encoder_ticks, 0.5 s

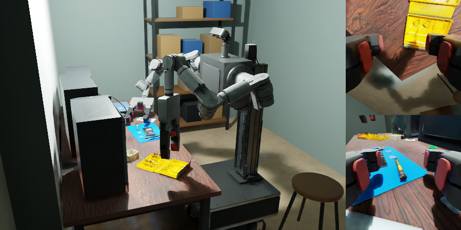R joints -30 43 -51 -27 49 -91 43, 473 -377 52, 43 88 -22, 90 -44 -1, 106. L joints -160 -86 139 -83 -53 130 -17, 469 347 138, 3 14 -99, -70 -71 -12, 106. Camera 935 1680 852, -32 -88 -34, -94 34 0
1708,2540,1473,1737,2601,1016,2537,106,227,1064,3630,1101,1443,3530,1853,106

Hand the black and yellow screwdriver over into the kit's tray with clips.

1693,2543,1480,1746,2605,1012,2533,106,227,1064,3630,1101,1443,3530,1853,106
